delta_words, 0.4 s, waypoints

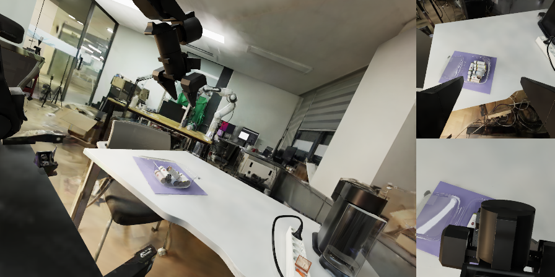R -98 -31 542, 45 68 58, 78 2 -63, 85. Camera 305, 4 9 99, 92 -39 0

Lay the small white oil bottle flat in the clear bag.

R right 36 down 118 away 87 tipnear 9 cw 13 tipleft 20 open 1
